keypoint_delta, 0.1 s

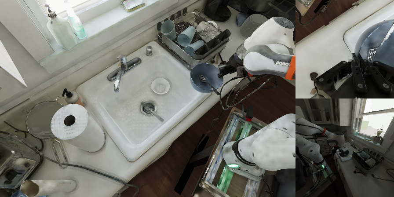R 389 688 495, -19 98 8, -97 -17 -16, 3. Camera 835, 1 89 46, 100 -1 0

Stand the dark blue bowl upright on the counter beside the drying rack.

R542503529499500494508502495
